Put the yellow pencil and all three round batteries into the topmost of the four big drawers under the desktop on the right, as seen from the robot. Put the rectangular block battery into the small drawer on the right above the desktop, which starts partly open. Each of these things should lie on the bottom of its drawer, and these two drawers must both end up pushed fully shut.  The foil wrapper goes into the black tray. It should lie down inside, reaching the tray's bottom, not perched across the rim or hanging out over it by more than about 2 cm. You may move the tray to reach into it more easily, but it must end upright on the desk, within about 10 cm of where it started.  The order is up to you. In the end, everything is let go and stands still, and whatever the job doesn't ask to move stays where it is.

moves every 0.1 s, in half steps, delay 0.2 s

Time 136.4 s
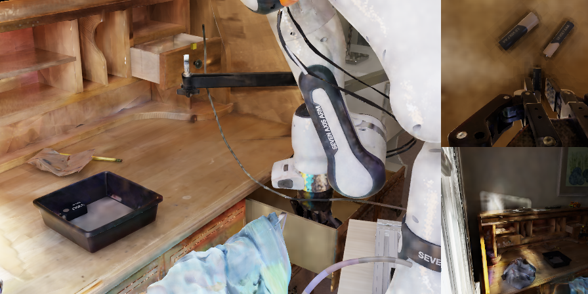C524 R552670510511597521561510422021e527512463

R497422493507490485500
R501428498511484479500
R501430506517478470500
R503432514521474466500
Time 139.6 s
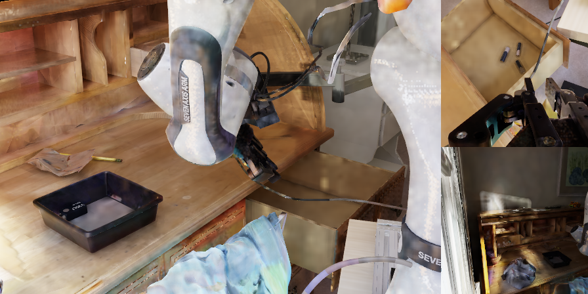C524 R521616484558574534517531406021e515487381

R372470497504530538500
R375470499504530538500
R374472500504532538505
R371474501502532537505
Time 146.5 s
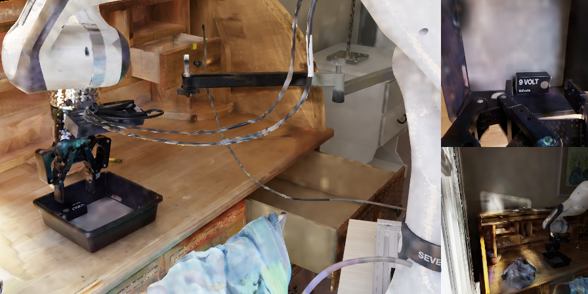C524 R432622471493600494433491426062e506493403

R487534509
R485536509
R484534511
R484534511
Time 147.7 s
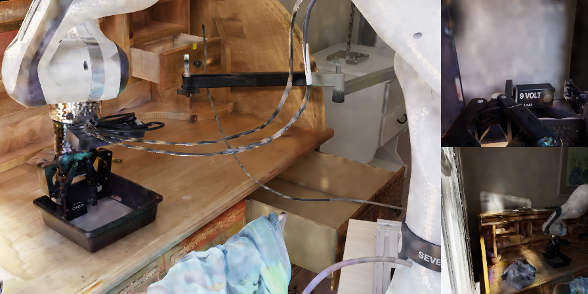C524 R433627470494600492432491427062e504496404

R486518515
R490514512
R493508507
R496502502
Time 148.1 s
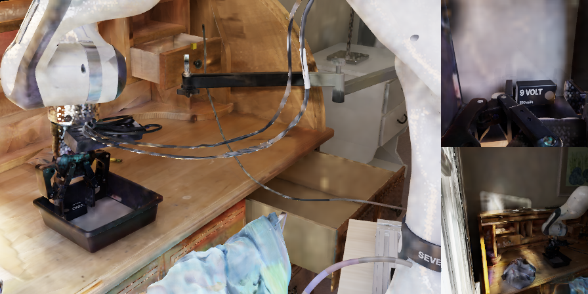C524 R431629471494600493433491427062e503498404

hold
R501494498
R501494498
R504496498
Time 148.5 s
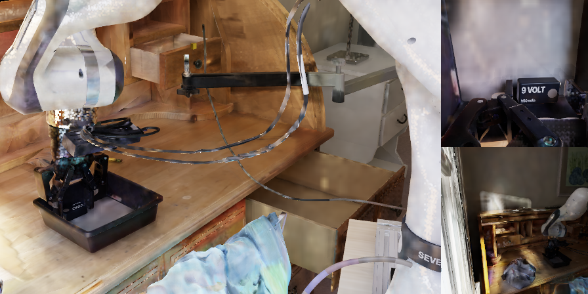C524 R430630472494600494433491427062e502499405

R504496498
R504496498
R504496498
R504496498
R504496498
R504496498
R504496498
R504496498
R504498498
R504498498
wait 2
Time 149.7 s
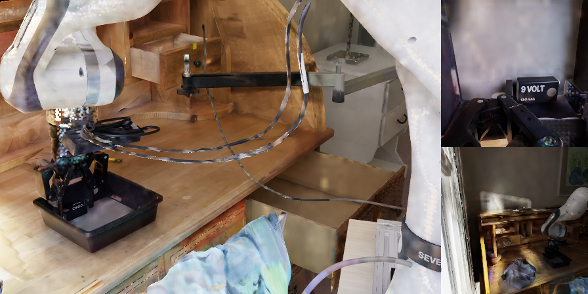C524 R430630472494600493433491427062e502499405

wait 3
R498504499
R498508499
R498508499
R498510499
R498508499
R498508499
R497508501500500500460
R497508501500500500460
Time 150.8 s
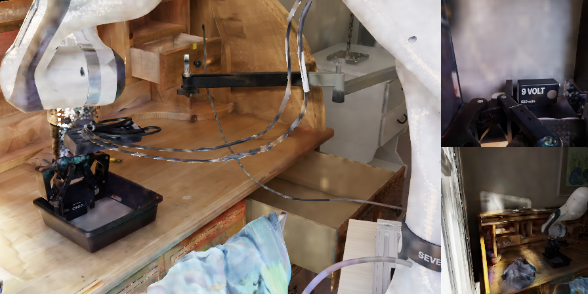C524 R431630471494600493432491427062e502498405

R497506501500500500460
R498506503500500500460
R498506503500500500460
R498506503500500500460
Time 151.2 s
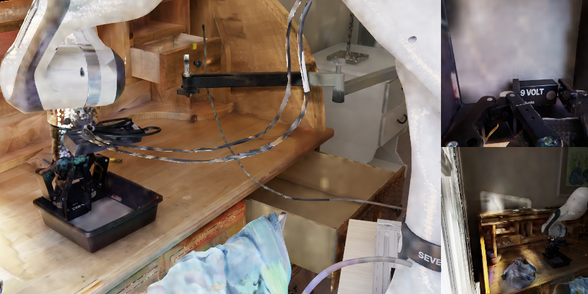C524 R431630471494600493433490427048e502498405

R498506503500500500460
R498506503
R498506503
R499506502
R499506502
R499506502
R499506502
R499506502
R499506502
R499506502
R499506502
R499506502
R499506502
R499482502
R502456501
R503434499
R507410497
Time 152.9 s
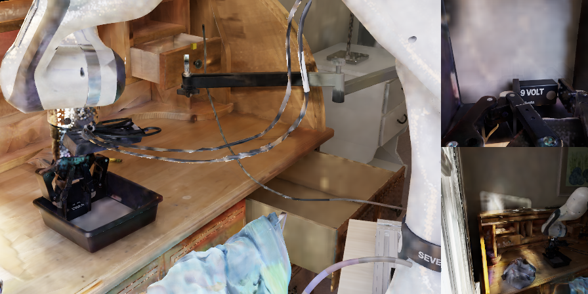C524 R431629471493600493432490427048e503497405

R516398505503502499490
R527394510504504498490
R548390533508510495490
R564390552512512493490
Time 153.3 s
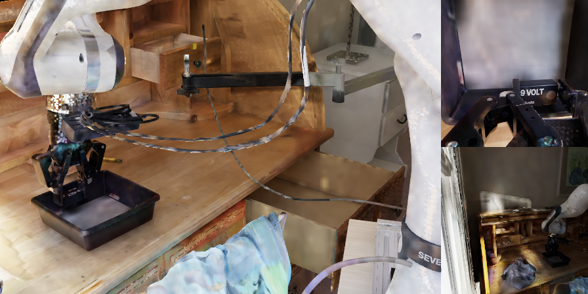C524 R429621475491600496433491426048e505494404

R574390571514516492490
R578392583518518495490e561436505
R577394587519518496490e560440507
R575396588521518497490
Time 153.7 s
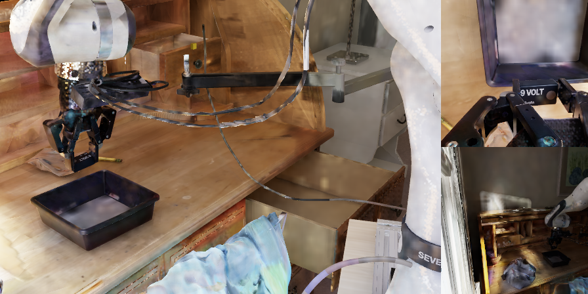C524 R436607487492600506430499429048e510488404

R572396588520518498490
R570398587522520500490
R567398588522520500490
R567400588522518500490
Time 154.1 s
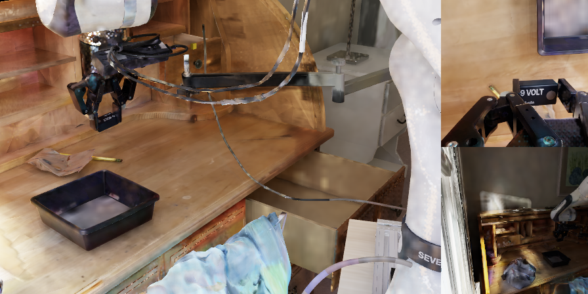C524 R445593504494598518425507434048e515484405

R565402591523518498490e538468508
R563404595524518499490e531474510
R556414588523518498490
R548424581521518497490
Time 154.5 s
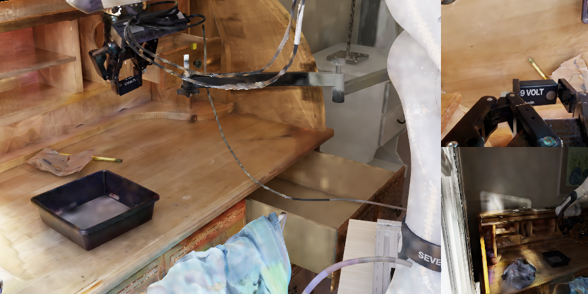C524 R454579522496594533420517442048e517481406

R542430576519518496490
R528448553515514495490
R527452562517514492490
R530452571521516490490
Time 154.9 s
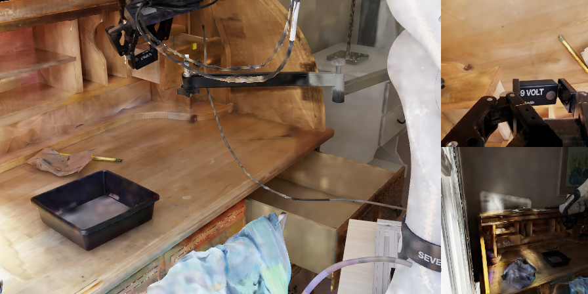C524 R459572531498592540417521448048e518481407

R535448586525518487490
R529456570521516490490
R530460576521514490490
R531462581522514488490
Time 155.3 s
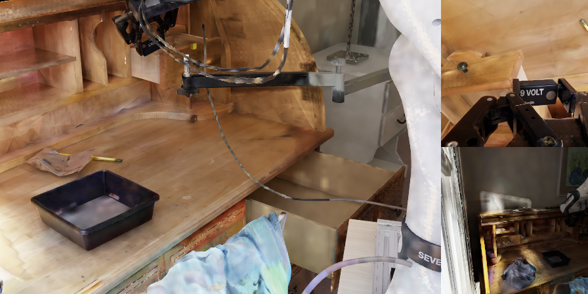C524 R463568540503588547416527454048e515483408

R535460591524516489490
R537470599524514489490e474534540
R536480604523512491490e476536549
R527488588517508492490
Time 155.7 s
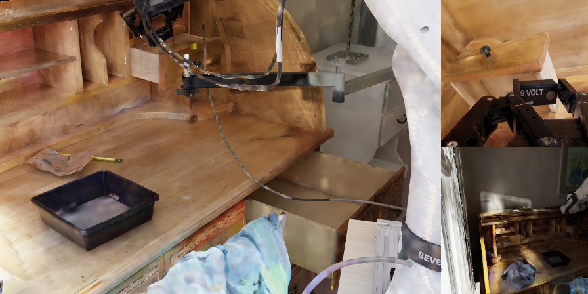C524 R467565551508584554415534460048e512488412

R523502586513504494490
R519512586512502496490
R516516579509498496490
R517524582508496495490
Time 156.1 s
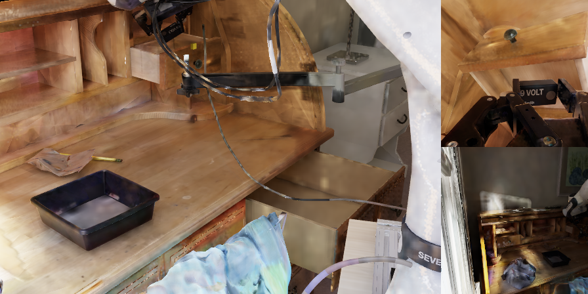C524 R471567564511580559415539464048e509493419

R515528581507494497490
R510526577506494499490
R506526568504496500490
R500520557
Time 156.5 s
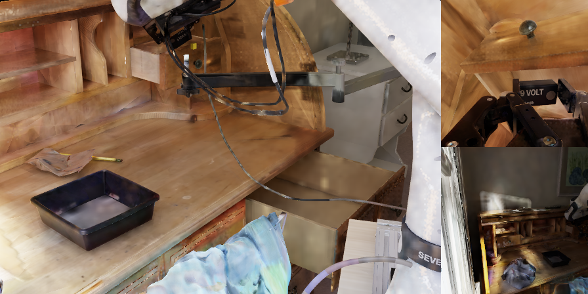C524 R475575574511578562416541464048e508498427

R494516546
R488508537
R487504532
R487498527
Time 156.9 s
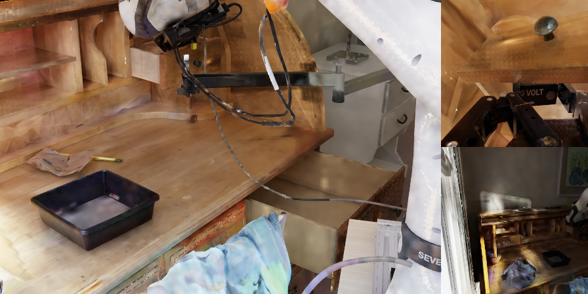C524 R477581581511577562416541464048e508502434

R489496524
R490494522
R490494522
R490494522
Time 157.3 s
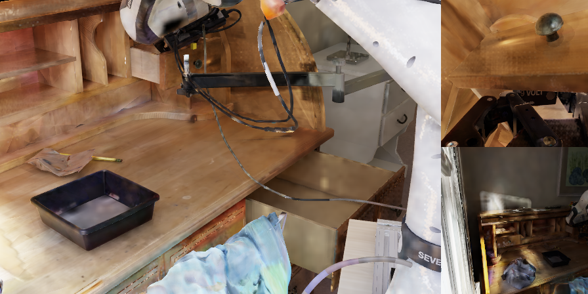C524 R477584583511577562416541464048e507505436

R490490520
R490486515
R490482512
R489480510
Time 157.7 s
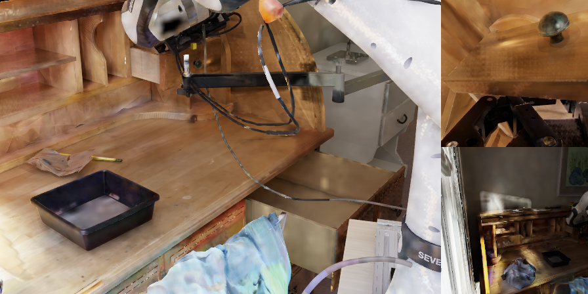C524 R478586585511577562416541464048e507507438

R488478507
R488478507
R491482506
R496488502
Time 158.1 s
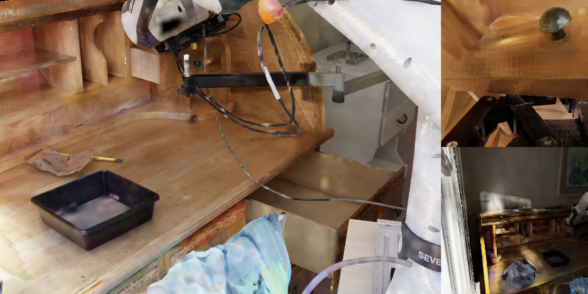C524 R477585586511577563416541464048e507507438

R502494501
R504498498
R503500495
R503500495
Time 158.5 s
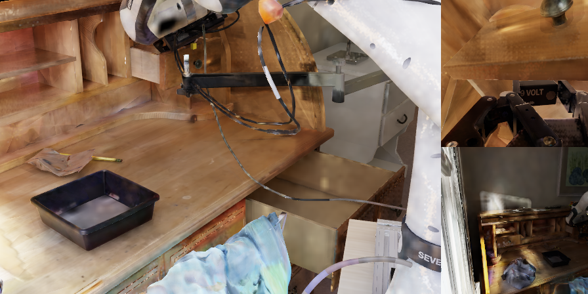C524 R476583587510576564417541464048e508507439

R502500494
R502500494
R500500496
R500498496
R500498496
R499496497
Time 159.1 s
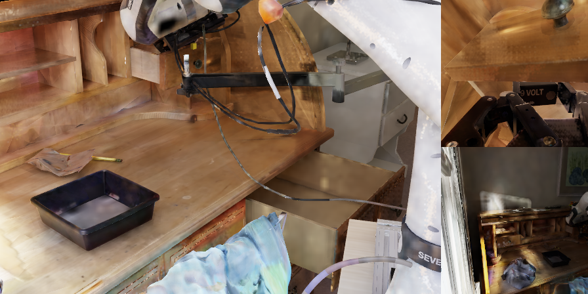C524 R476583587510577563417541464048e508507439

R499496497
R499496497
hold
hold
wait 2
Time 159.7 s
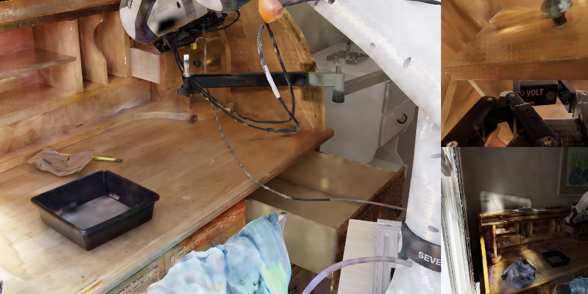C524 R476583586510577563416541463048e508507439

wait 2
R503502499501500498514
R503502499501500498511
R503502499501500498511
R503504499500500500505
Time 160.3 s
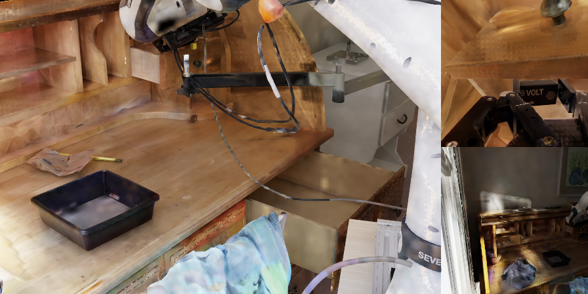C524 R476583586510577563417541463053e508507439

R503504499
R503504499
hold
hold
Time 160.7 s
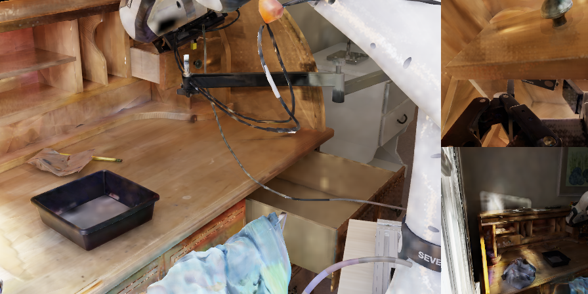C524 R476583586511577563417541464059e508506438

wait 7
R495480485
R493458467
R492442450500496496500
R492432438501494491500
R496436431500486481494
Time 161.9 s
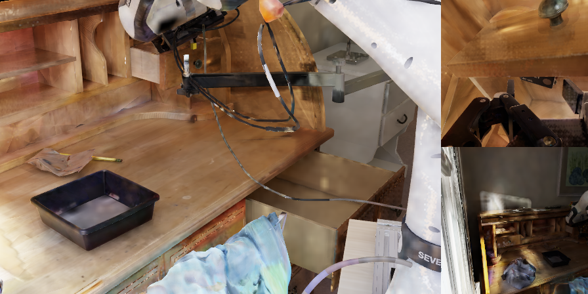C524 R475579584510576564417542463059e507504435

R503444428500482474494
R506450428499476464480
R508454427500472460485
R510458428499468457468
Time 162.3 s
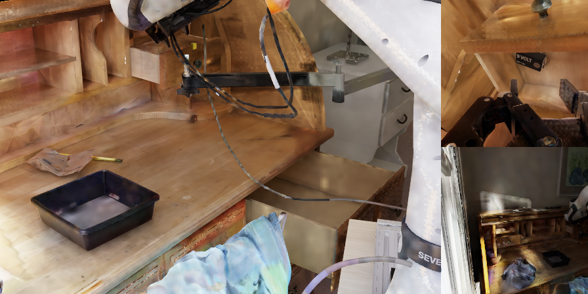C524 R472570575512574567425551457050e507498426

R513462428498464458479
R520468432496462462463
R522474436494458465471
R528484442490454470481
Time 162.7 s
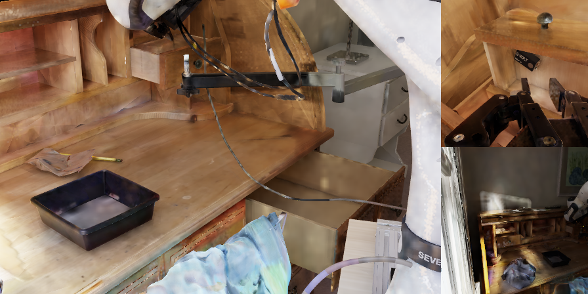C524 R472565565515571569447565445019e508493417

R533494445488452474491
R538510451489450476500
R541524455491450477500
R541540462492448479500
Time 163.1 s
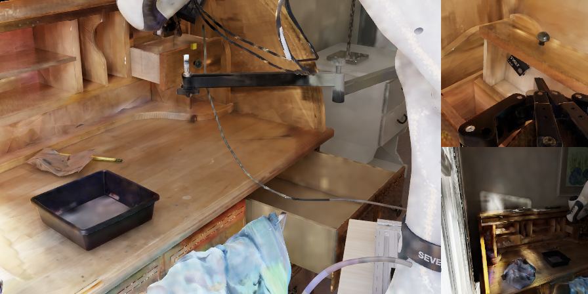C524 R476566558511572569472569433000e513486412

R540554466493448481500e564452529
R525554480495454485500
R512546493496462491500
R490526512499472494500
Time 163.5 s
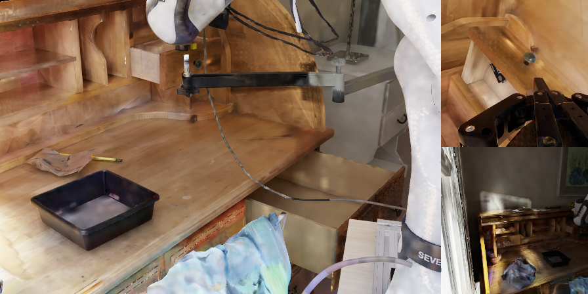C524 R482576552502573568500568427000e520480415

R473512528499480497500
R462498537499494509500
R458488544498508518500
R454482554498520529500
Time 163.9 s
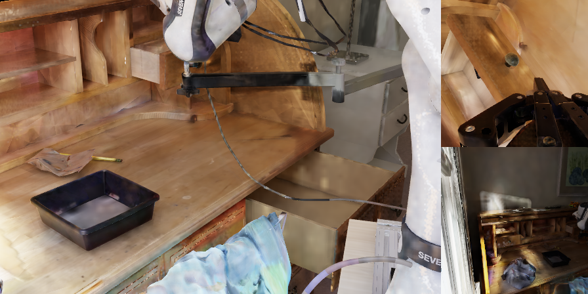C524 R480581552497574567508567426000e522480419

R452482557497532538500
R449486558494538543500
R445488560493540545500e490528548
R443492563493540545500
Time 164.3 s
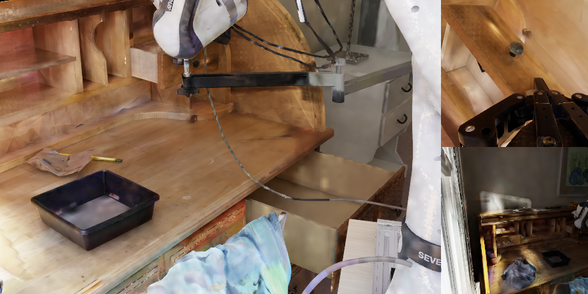C524 R474580557491575566491565425000e522481424

R442494565494540543500
R457498556496532533500
R460504552496530528500
R463506550497528527500
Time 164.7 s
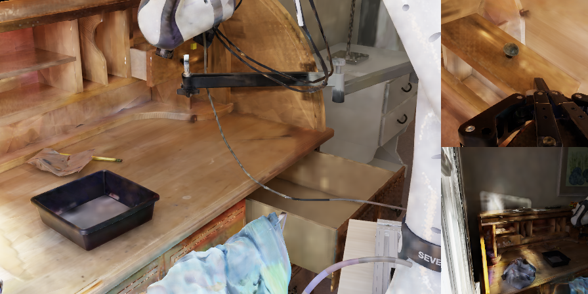C524 R466578562485575565465557426000e522484429

R467506548497526524500
R470506547498524522500
R474506545499522521500
R479506541499518516500
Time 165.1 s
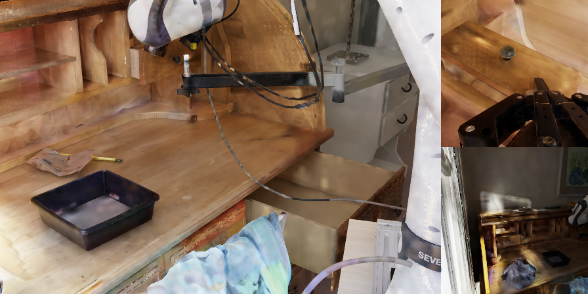C524 R463578565483574565453552429000e521486431

R481508538500514512500
R482508536500510507500
R482508536500510504500
R483508534500508504500
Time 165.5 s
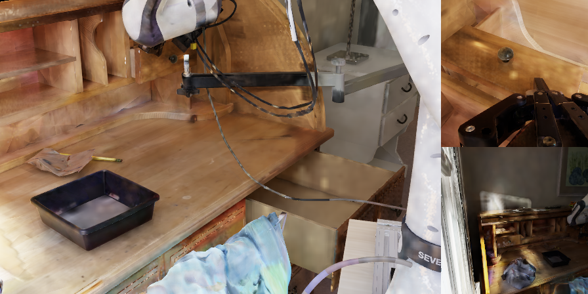C524 R461578566482574565447549431000e520488433

R483508534498508503500
R484508533498508503500
R488508530499508502500
R492508528499508502500
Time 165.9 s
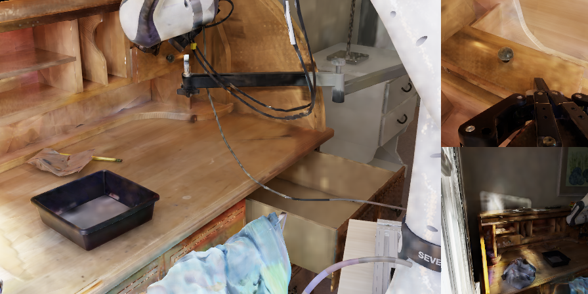C524 R459578568482573566447549431000e519489433

R493508526499508502500
R494508525499508502500
R497508524499506502500
R496508521
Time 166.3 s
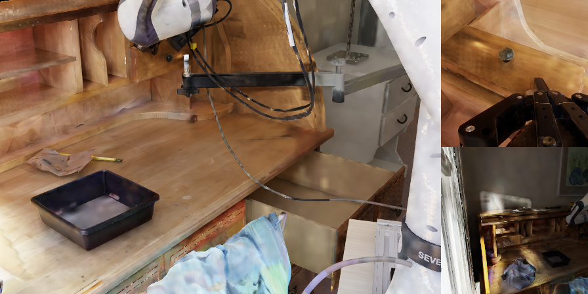C524 R458578568482573566446548431000e518490434

R495504518
R491500513
R491498511
R489498510
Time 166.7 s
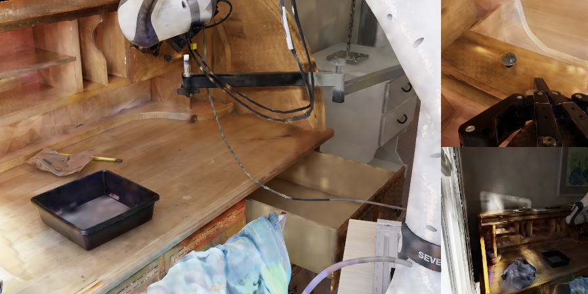C524 R459579570483574566445548432000e518491435

R489498510
R491482492502504504500
R492464471501504506500
R488442438504510509500
R484426402505516515500
R479428380503518518500
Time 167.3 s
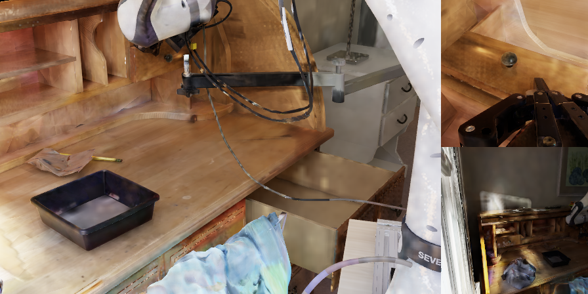C524 R459577569484573566443548434000e517490431

R485442372502518520500
R502468392499516516500
R507488403496518514500
R504502408496518514500
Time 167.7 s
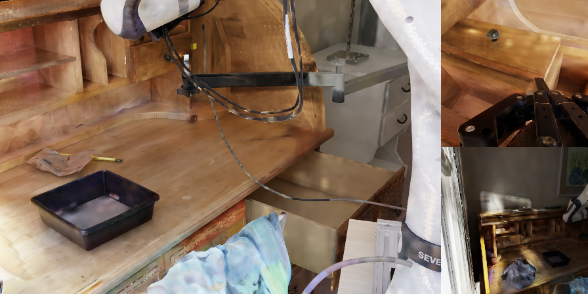C524 R451566554484569570434545440000e515486417

R509506430496514510500
R498520432493512507500
R491534435492512505500
R493536444492512502500
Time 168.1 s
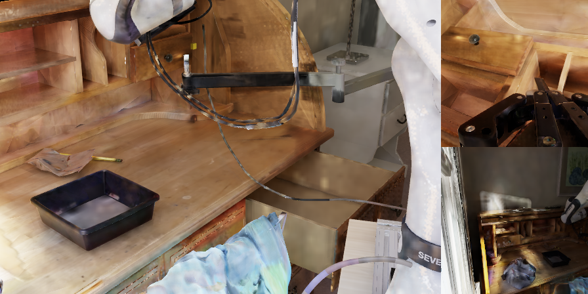C524 R448566543483569570428540443000e514485407

R483546444492510502500
R478554448490508501500
R472562447490508501500
R465568451490506501500
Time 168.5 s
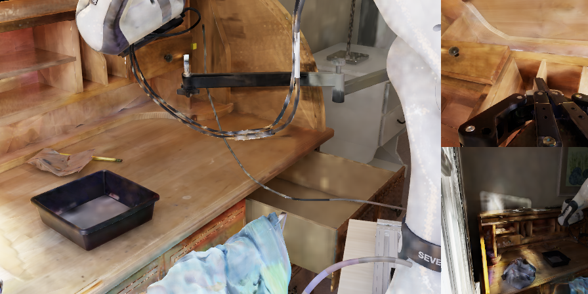C524 R443571534484572568425536444000e512487403

R457570456490506501500
R454570461491506504500
R469550478493506503500
R468552487495506504500
